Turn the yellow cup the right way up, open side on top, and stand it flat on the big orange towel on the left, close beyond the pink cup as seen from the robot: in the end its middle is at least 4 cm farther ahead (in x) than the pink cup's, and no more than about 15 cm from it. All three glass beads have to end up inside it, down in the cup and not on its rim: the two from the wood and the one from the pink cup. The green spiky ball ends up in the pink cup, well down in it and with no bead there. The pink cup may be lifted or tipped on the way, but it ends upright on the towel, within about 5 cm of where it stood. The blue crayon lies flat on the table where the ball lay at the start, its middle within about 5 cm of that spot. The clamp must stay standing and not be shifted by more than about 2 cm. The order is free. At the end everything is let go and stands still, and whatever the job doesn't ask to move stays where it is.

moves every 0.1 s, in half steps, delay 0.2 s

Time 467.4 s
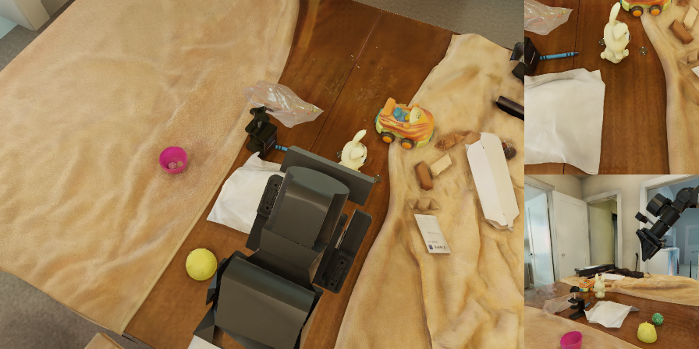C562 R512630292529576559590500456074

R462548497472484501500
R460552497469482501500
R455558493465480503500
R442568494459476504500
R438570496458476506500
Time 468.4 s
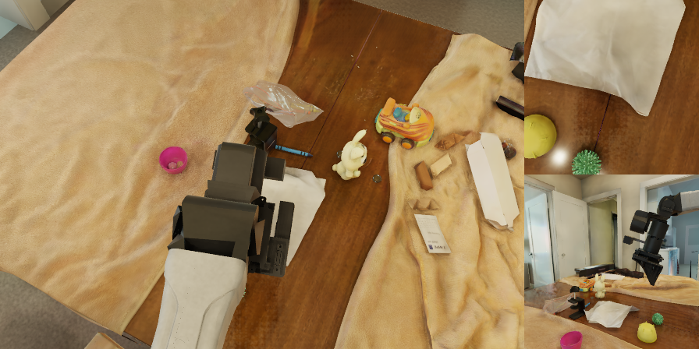C562 R492648290511595530598495482074

R455552493469484504500
R458546493474486505500
R458540493475488506500
R455544493472486507500
R463538492478490506500
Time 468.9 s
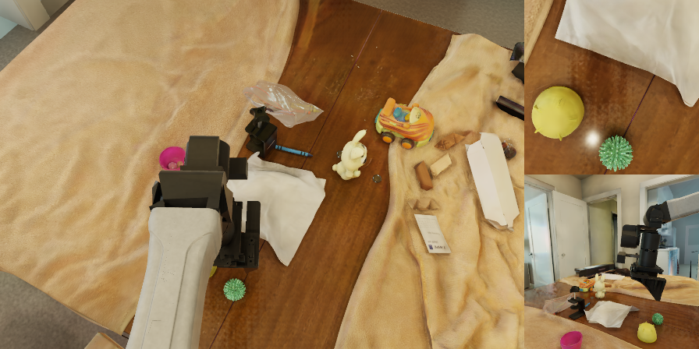C562 R482657290506599512600494497074

R468534493481492505500
R470528493481492505500
R470528493481492505500
R474528491482494507500
R476526489484494505500
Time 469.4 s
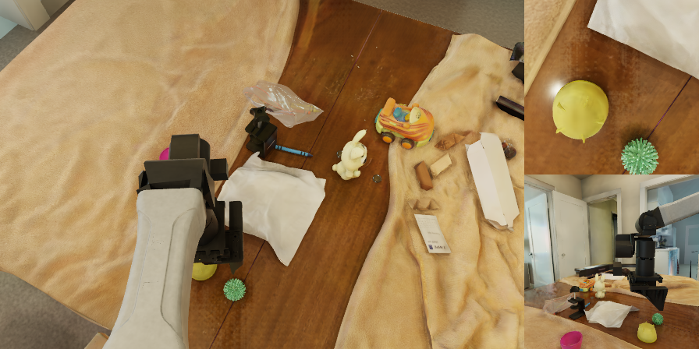C562 R477661290504600503600496504074

R477524490484494505500
R476526492484494505500
R479524491484494505500
R482520491486496505500
R487516490489498504500
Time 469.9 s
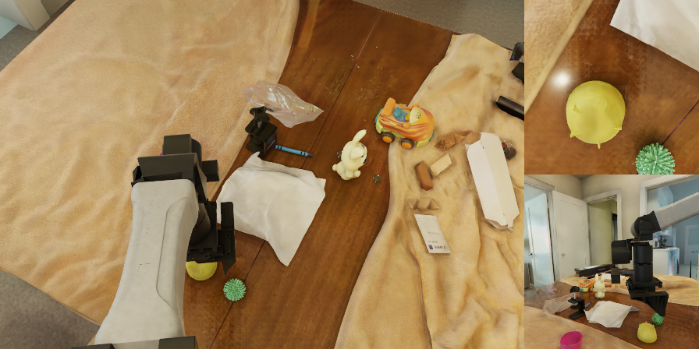C562 R473665290503600497600498508074

R489514492490498503500
R492514491490498503500
R492514491492498501500
R492514491490498503500
R493512492493500502500
R496508495
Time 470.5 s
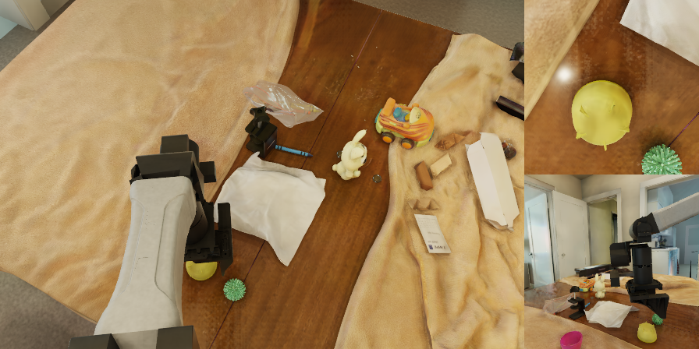C562 R472666290502600494600499509074

R498504496
R500502497
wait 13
R498506506498484499500
R498510516498468499500
R496512525500454500500
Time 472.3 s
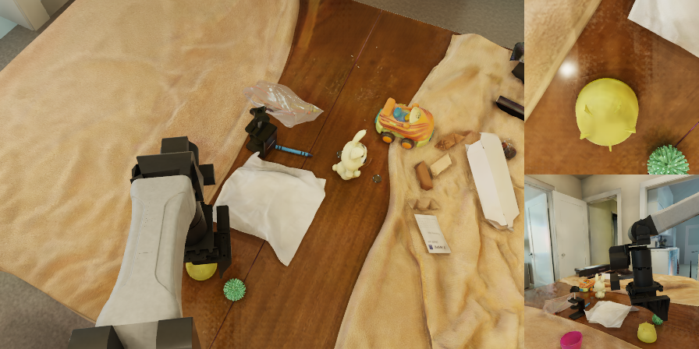C562 R471667289501600492600500509074

R499508534503448500500
R501502541507444500500
R502500547508444499500
R501500548510442500500
R501502551510442500500
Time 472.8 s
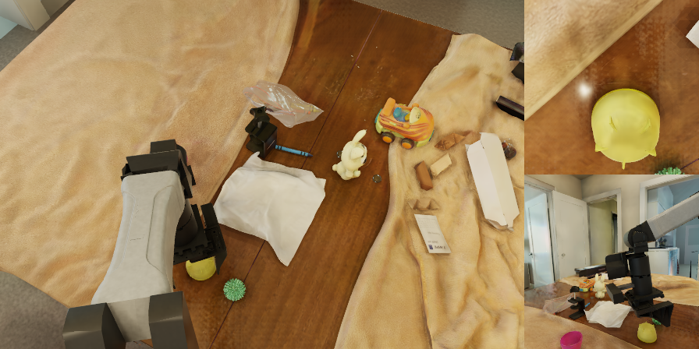C562 R469670290502599487594503534074

R504502548508440499500
R505504546508440496500
R504516538506452495500
R505524534508466493500
R507524523505480494500
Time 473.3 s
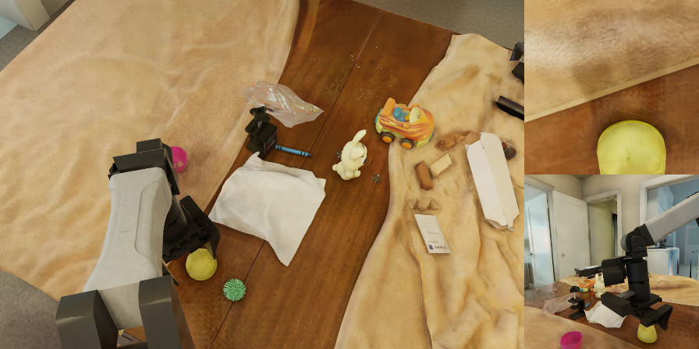C562 R468674294504599489577504564074

R510520510502488494500
R511520506500492493500
R508520506502494494500
R508520506501496496500
R508516503501496496500
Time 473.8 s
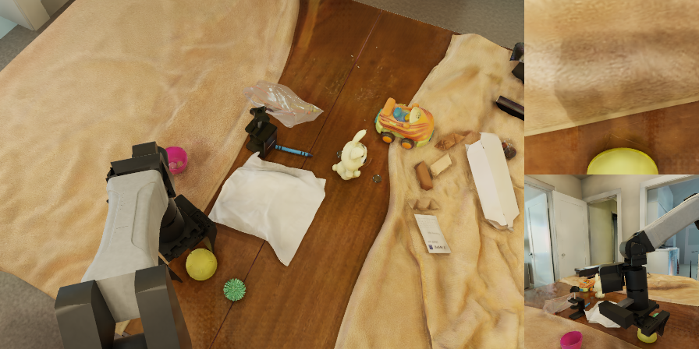C562 R468678297505599491570503571074

R509514504501496496500
R508514506501496496500
R508516509502500497500
R510516510504506501500
R511510508503506500500
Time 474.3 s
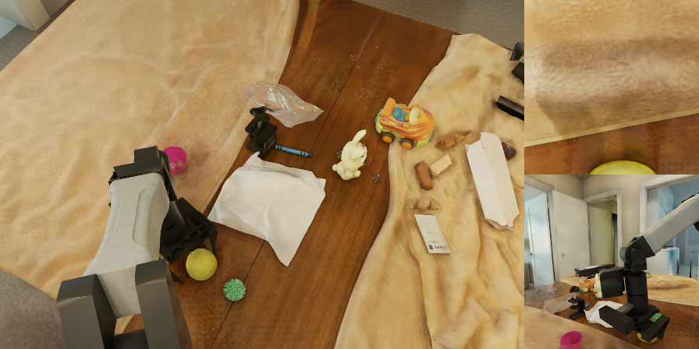C562 R468681297505599491570502571074

R509506504
R509502504
R509502504
R509502504
R509502504
R509502504
R505502504
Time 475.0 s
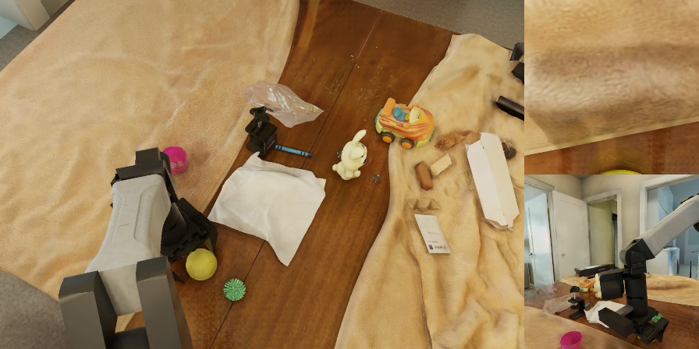C562 R468683298505600492570502571074

hold
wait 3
R502498501500500500495
R502498501500500500495
R500498503500500500492
R500498503500500500492
